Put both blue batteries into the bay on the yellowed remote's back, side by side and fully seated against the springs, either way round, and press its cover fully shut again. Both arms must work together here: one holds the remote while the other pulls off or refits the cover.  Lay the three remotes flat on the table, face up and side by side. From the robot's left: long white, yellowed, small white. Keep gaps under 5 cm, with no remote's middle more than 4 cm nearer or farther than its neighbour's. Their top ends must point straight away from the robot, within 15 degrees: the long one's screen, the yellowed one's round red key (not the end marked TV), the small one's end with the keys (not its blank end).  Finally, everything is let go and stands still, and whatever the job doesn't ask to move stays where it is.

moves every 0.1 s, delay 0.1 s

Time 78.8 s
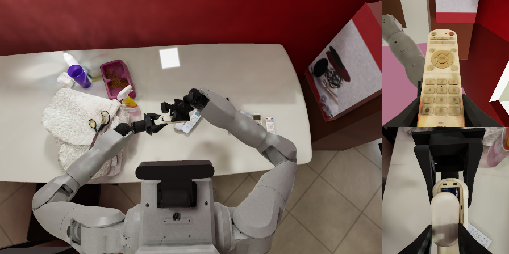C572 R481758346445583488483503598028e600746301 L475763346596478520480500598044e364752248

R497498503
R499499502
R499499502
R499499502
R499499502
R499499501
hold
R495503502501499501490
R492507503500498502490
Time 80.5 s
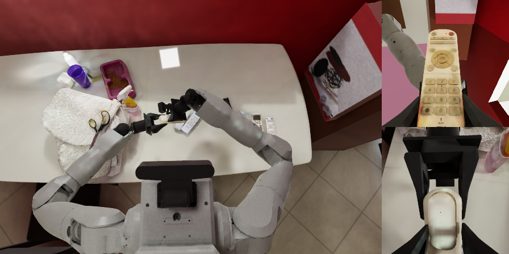C572 R477761348444582488481501598036e596749301 L475763347596479520479500598044e364752247

hold
hold
R503494500
R506488500
R502483500501499498500
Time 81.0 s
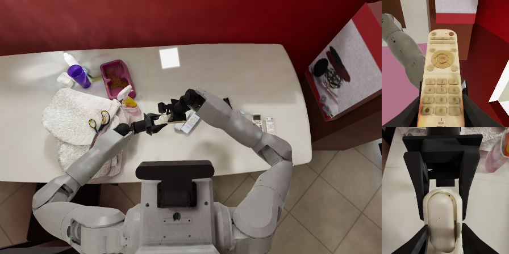C572 R477761348444582488481502598036e596748302 L475763347596479520479500598044e364752247

R497481500503497496500
R495485500503498498475
R495491499502499500475
R496503498500500500486
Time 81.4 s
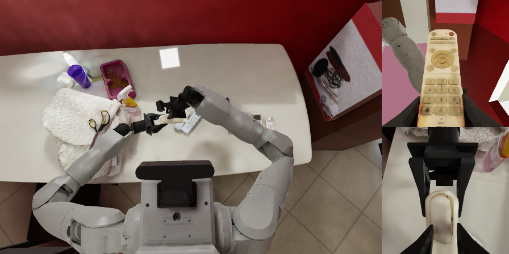C572 R476755348446584489479499598010e596744305 L475763347596478520479500598044e364752247

R496510497
R495510497
R496510498
R498506500
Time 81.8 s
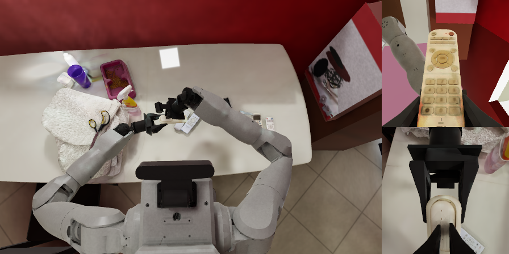C572 R475758347447584488479500598010e595745305 L475763347596479520479500598044e364752247

R499505500
R498507499
R498507499
R498508499
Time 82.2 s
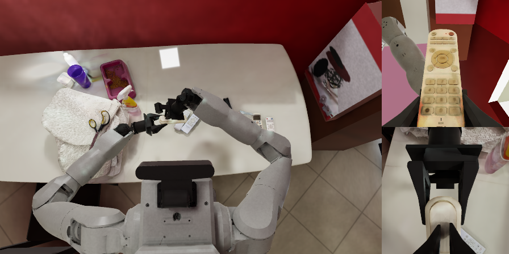C572 R475759347447584489479500598010e594746304 L475764346596479520479500598044e364752247

R498509499 L501498500
R498508500 L501497500
R498507499 L501497499
R499505499 L501498500
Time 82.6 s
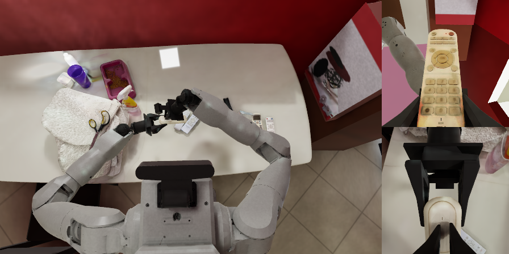C572 R474761347447584489479500598010e594747304 L475764346596479521479500598044e364752247

R499504499 L501497500
R499504499 L501498499
R499504499 L501498500
R499504499 L501498500
R499504499 L501498500
R499504499
R503495500
R507486500
R509481501
R509479502 Le493489508
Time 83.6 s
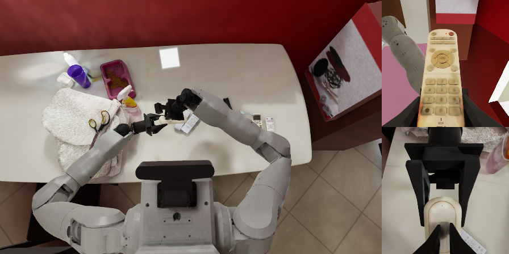C572 R475759347447584488478501598010e595746304 L475763346596478520480500598044e364752248

R521486505502497497513 L497506502495499500490e491487508
R533492506504494495513 L494508504490500499490
R541496510505494493508 L491508507487499498490
R542499510505494492515 L495512502486500498490
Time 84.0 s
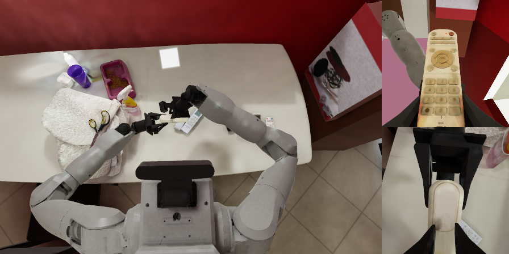C572 R485756349452587488472498596022e601739305 L475761347595475521481510598044e362750250

R540498509505493493514 L496512502486500498490
R539497509505493493509 L496513500486500498490
R539501511505493493514 L496513501485500498490e495494500
R537506513506492492514e523473498 L496514501484500498490e495494501
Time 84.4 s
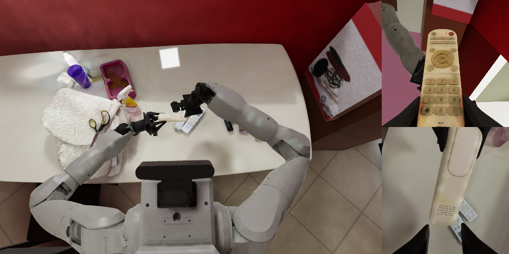C572 R500757353462592489462495592040e610731305 L474762348593473526482529594044e362749249

R531506511505494493508e519475499 L496513501487500499490
R526510516505495493506 L493509504487499498490
R521514521506494494505 L494511504485500498490
R518519518504494493500 L496513501486500499490
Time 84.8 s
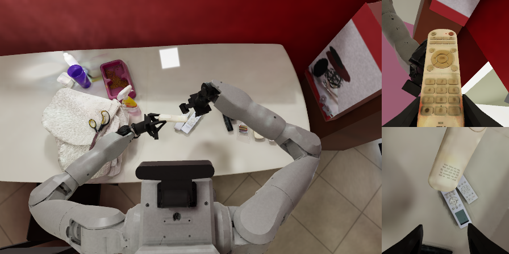C572 R510763359473596493452492588051e615725304 L474764349592473529486546587044e362749249

R512522514503494494506e499492506 L496513500487500499490
R509525516504493494506e496493508 L496514500486500498490
R508524521505493494500 L496513500486501498490
R508523523505493494506 L496514500486500498490
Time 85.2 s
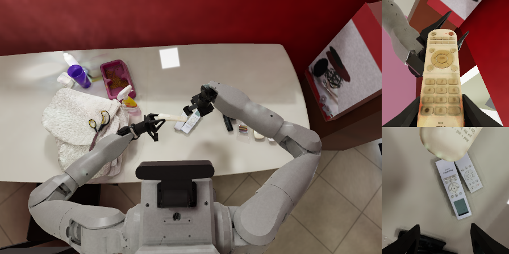C572 R515776364483598495443494582055e614724306 L473765350591473533489561578044e362749248

R507526521504493493505 L496514500486500498490
R507528519504493493500 L496515499486500498490
R506528519504493494506 L497514499486501498490
R507526519504493494506 L497514499485501498490
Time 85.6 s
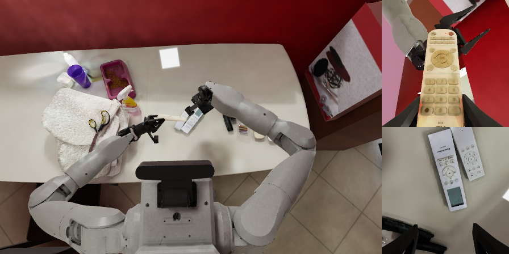C572 R518788372492600500434495575061e610726308 L472767351589474538494575566044e362749247

R507526519504494494500 L497514499486501498490
R504527516505493494500 L497515499486500498490
R501529514505493493500 L497516498485501498490
R500529511504493493500 L497515497486501499490
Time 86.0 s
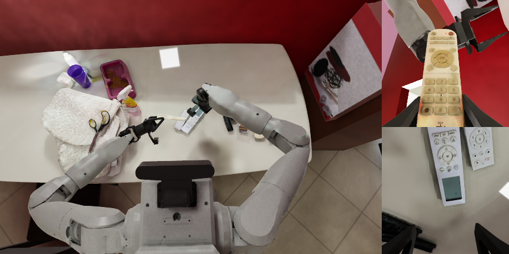C572 R521800379502600507427496568064e605728310 L471770352588476541499586551044e361749246

R494530508503493494500 L498515498487501499490
R491531504503493494500 L498515498487501498490
R489534501504493494500 L498516497486501498490
R492522498502496497500 L498514497491500500490
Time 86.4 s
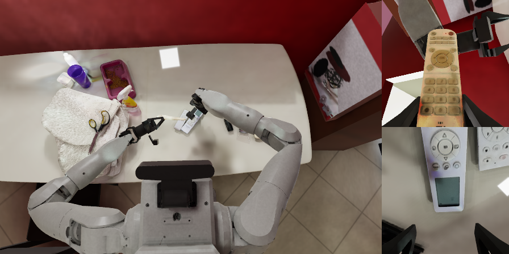C572 R519813382510598514421499561064e600731312 L471772352587479544504593537044e361750245

R495508497 L498515497490497497490e503506489
R499497501 L498515497487494492490e506510485
R501494504 L499519495484492490490
R501495504 L503522492484492491490
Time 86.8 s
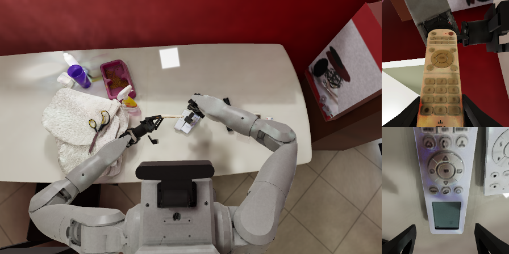C572 R517817380511598514420501559064e597733313 L469773354581477554511596525044e363752241

R501495503 L501523493484492490490
R501496502 L500522494485491490490
R501498501 L500521495485491490490
L500520495485491491490
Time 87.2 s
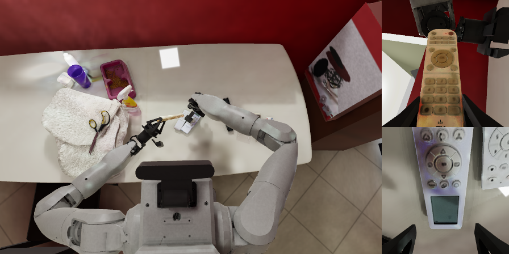C572 R518816381511598514420500560064e597733313 L469778353571476566524597509044e366756237

L502518495486491490490
L502518495486491490490
L503520494486492490490
L503520493486492490490
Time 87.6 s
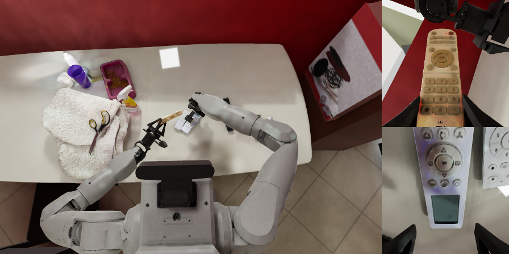C572 R518816381511598514420500560064e598733313 L469783352556479580541591495044e371761230

L502520494485491490490
L503520494485491490490
L504520493486492490490
L505520493486492490490
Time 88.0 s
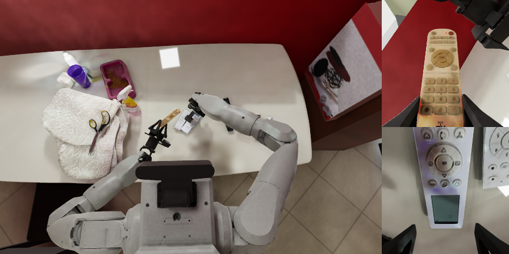C572 R518816381511598514420500560064e598733313 L469788352541486590557581486044e377766224

L504520494485492490490e521514480
L504519493485492490490e523514479
L505520492486491489490
L507521491486492489490
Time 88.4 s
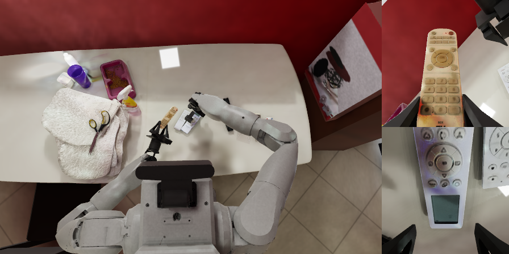C572 R518816381511598514420500560064e598733313 L468792352528496596570569482044e384771219

L507520492485492489490
L505518494486492490490
L506518493486492490490
L506518493486492489490
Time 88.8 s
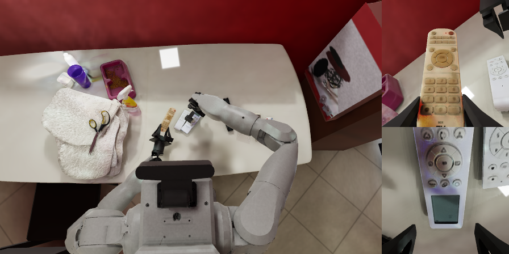C572 R518816381511598514420500560064e598733313 L469799351516511598583553481044e394775213

L506517493486492489490
L507518493486492489490
L508518493486492489490
L507517493487492489490
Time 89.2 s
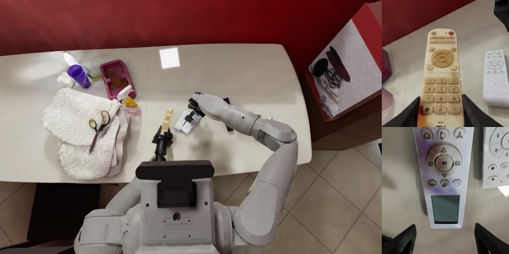C572 R518816381511598514420500560064e598733313 L469805350505529596593533485044e405780209

L507516493487492489490
L507517493486492489490
L509516494487493490490
L509513495489494491490
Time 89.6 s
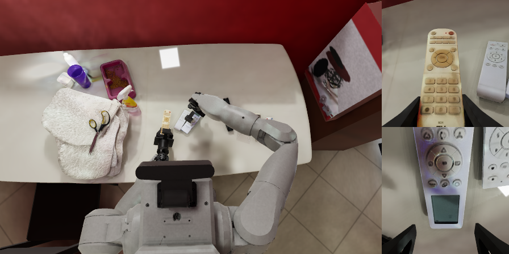C572 R518816381511598514420500560064e598733313 L469810349498545589599515494044e417783206

L508511495491496493490e528504492
L507511495492496493490
L508512494492496493490
L510512494491496492490
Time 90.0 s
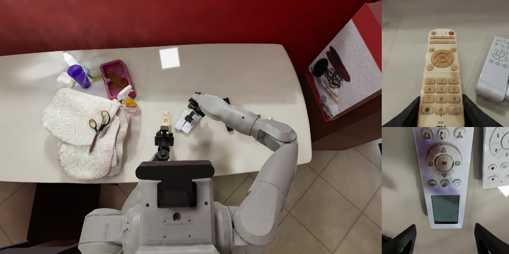C572 R518816381511598514420500560064e598733313 L469812349496553585600506501044e427784204

L508510495493498495490
L506506496497500498490
L507505496
L505505496
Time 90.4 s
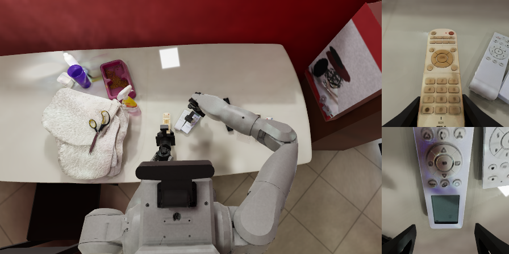C572 R518816381511598514420500560064e598733313 L470814349496559581600499505044e433785203

L505505497
L505505497
L503504498
L503502498
L502501499
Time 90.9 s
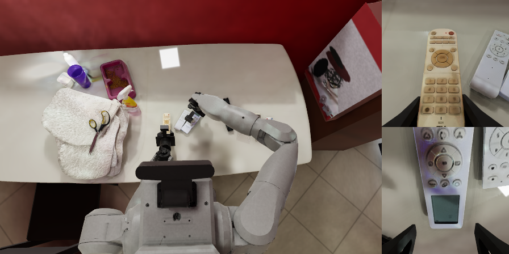C572 R518816381511598514420500560064e598733313 L471815348497559580600500504044e433785203

hold
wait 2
R500510499500498500500 L500506495
R500520499500496500500 L500512490498500500490
R500521500 L500513492
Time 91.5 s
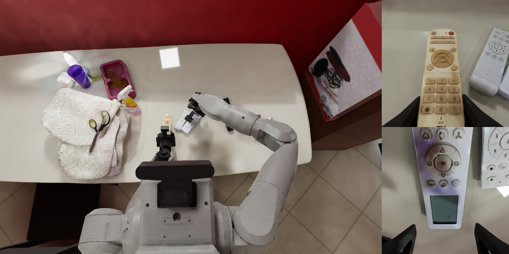C572 R518816381509598515419499558064e597733313 L471816347497560580600500504044e433784203

R501522497 L500511496
R498515497 L500507500
R499510499 L500504502
R500506500e497509496 L500502502
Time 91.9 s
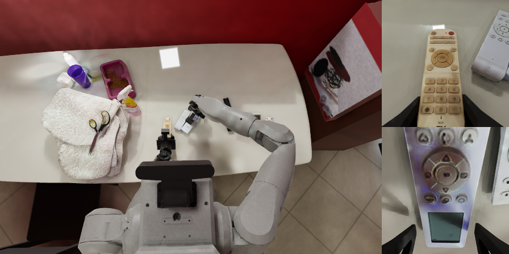C572 R518823381510598514418500557064e596736312 L471821344497562579600500504044e432784201

R500505500e497509496 L500501502
R500506498499500500460 L500500502501500499514
R500505498499500499460 L500498502501500499513
R501502499500500499460 L500498502501499500512
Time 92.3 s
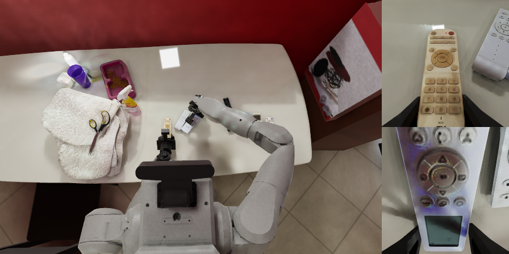C572 R518824381509598515418499557048e595737311 L471822345497562579600500503053e432784201

R500502499500500500460 L500498502
R500502499500500500460 L500499502
R501502498500500499460
R501502499
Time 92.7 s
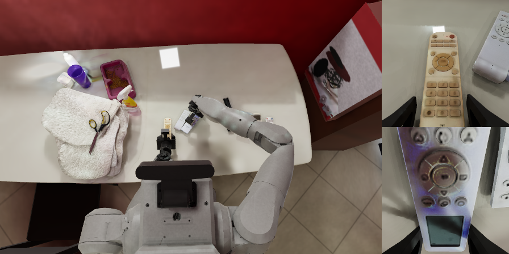C572 R518824381509598515418499557048e595737311 L471821345497561579600500504055e432784201

R500489499 L500485501
R500477499 L500470502
R500467500 L492455500
R500462505 L483451497500501499500
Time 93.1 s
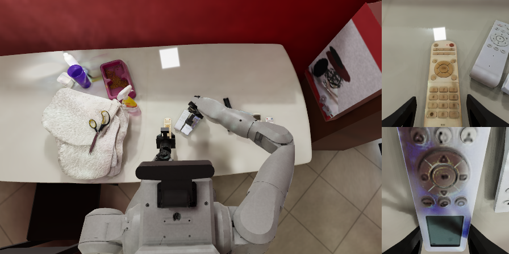C572 R518822379511599513417502556048e596737311 L471814345497561579600500504055e431784201

R501467509 L474460496502504500500
R500477507 L472472493502507501500
R500487503 L473486491500507502500
R485492499500497501490 L472485492501507501500
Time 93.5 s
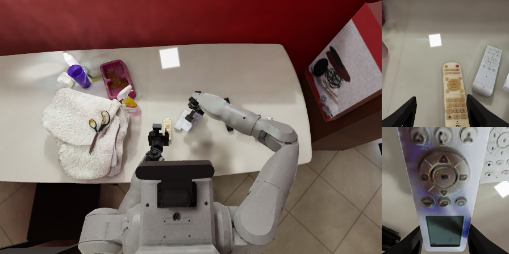C572 R518812381510598514417500556048e598733312 L462798345502558582600499498055e423782200

R470496497500492501490 L474482492502508500500
R459496497500489501490 L472480492502507501500
R468494499501493501490 L482490494500504502500
R471494500501494501490e483506506 L483490495500504501500e463486501
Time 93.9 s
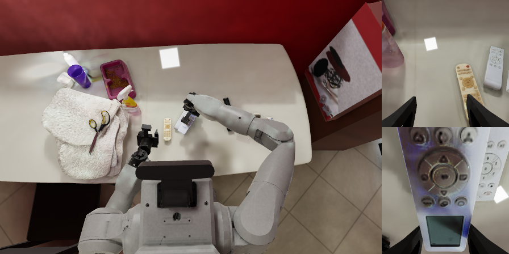C572 R506812377508599514412501547048e593734314 L450789342509555583599501489055e407777197

R470494501501492500490e481506506 L481485493501507499500e455480500
R464497499501490500490 L471478493502508501500e447474497
R471498497500493501490 L473484497503504503500
R470497496500493501490 L483489494501505501500
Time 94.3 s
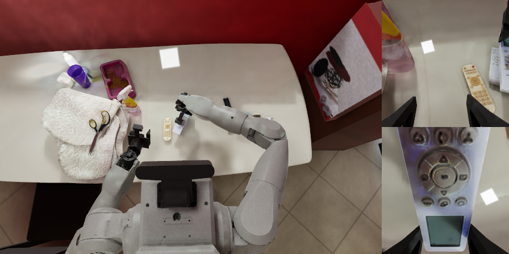C572 R496811377507598516407501538048e586736317 L441782341514553584598502482055e393770196

R467497498500492500490 L484486492501507498500
R462497498500490500490 L473481492502507500500e458468493
R471495500501493501490 L479488496501504502500e466475499
R470493499501493502490 L485490493500506501500
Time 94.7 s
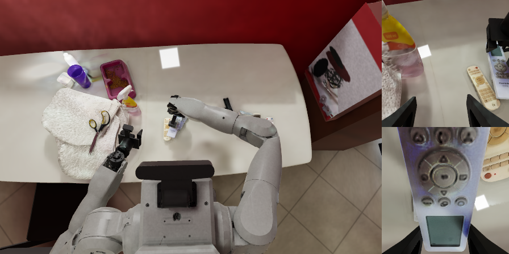C572 R487813375506599516404502529048e579737319 L435777339522551583597500475055e382762194

R468495500501492501490 L481485493501507500500
R463495500501490500490 L471481493502506501500
R471494500501493501490 L483492494500504501500
R469493498500493501490e479506502 L496501495
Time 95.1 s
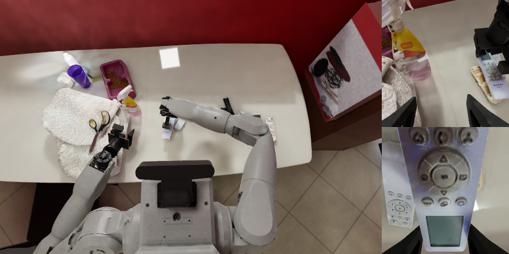C572 R474812372504599517401501517048e570737321 L425770337528549582594503467055e372753192

R467495499500492500490e475507501 L504504496
R463497499501491501490
R472499495500493501490
R472503494500493501490
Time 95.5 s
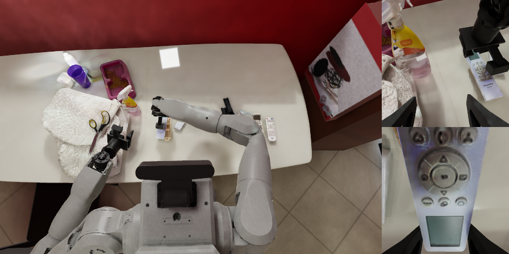C572 R462811372501598518400500506048e561739322 L427771336529550581594501466055e370751191

R468507497500491500490
R475506500500493500490
R483515499500497501490e483511494
R491526499e487517489
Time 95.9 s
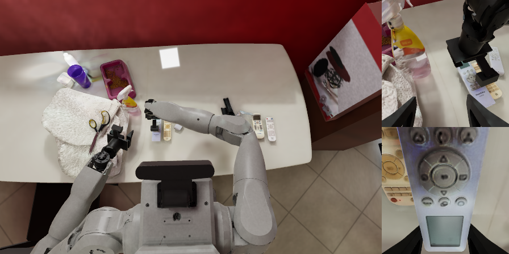C572 R455815371500598518400501498048e554740321 L427771336529550581594501466055e370751191

R499525499
R503517497 Le496496501
R500507501 Le496496501
R498502504
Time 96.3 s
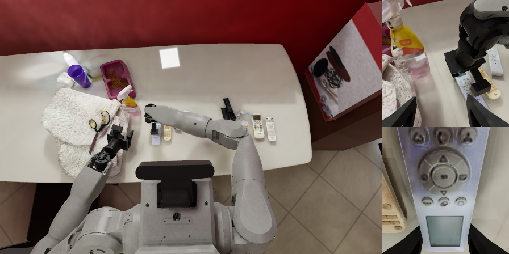C572 R454824369500599517400501498048e551745318 L427771336530550581594500466055e370751191

R499503504
R499502503
R500501504e498506496
R501502503e498507495
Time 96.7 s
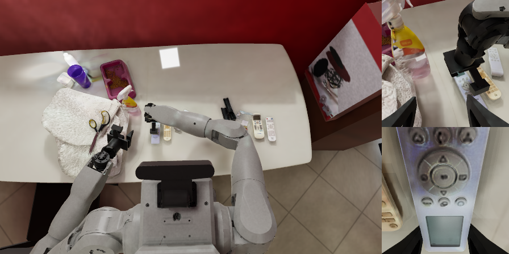C572 R453824370499598517400500498048e550745318 L427771336530550581594500466055e370751191

R501503500
R501502500500500500515
R501502500500500500515
R502501500500500499514
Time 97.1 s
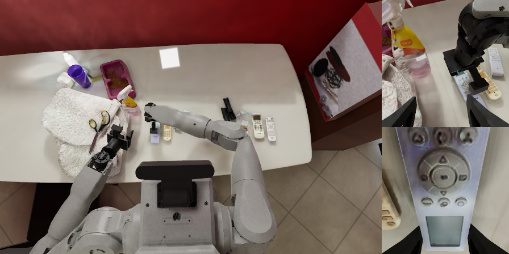C572 R453824371499598518400500498058e550746317 L427771336530550582594500466055e370751191

hold
hold
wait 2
R499489501
R499481500
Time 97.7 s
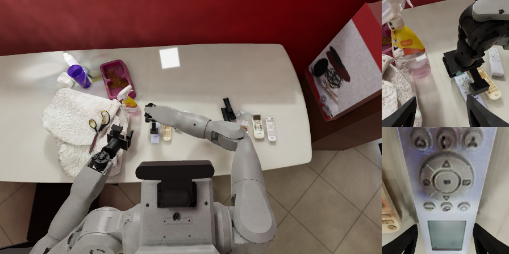C572 R454825370501598518400501498060e550746317 L427771336530550582594500466055e370751191

R499479500
R498484502
R502488504
R504490501
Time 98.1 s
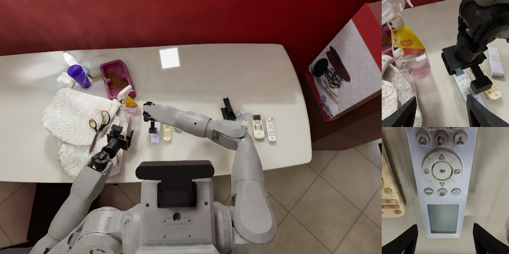C572 R453818370500598518400500497060e551745318 L427771336530550582594500466055e370751191

R504490500
R502490501
R502490502
R502489502
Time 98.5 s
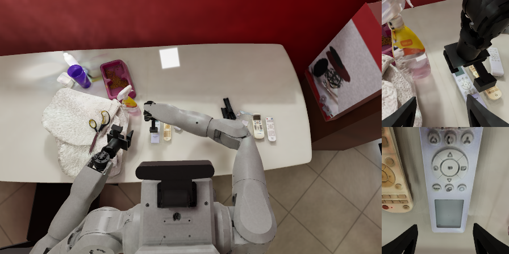C572 R454816370500598517400501497060e553744319 L427771336530550582594500466055e370751191

R502489501
R501492501
R501495501
R500497501
